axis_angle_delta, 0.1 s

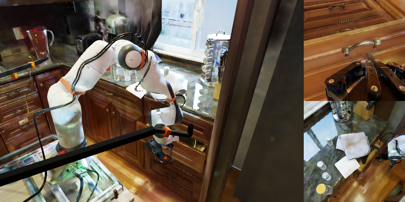R 509 -117 -249, 52 34 -78, -14 94 32, 0. Camera -223 -762 639, 59 62 -51, 73 -69 0

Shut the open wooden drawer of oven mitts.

position: 5.9 0.3 0.2; rotation: 0.07 -0.97 -0.25 6.2; gripper: 0.0
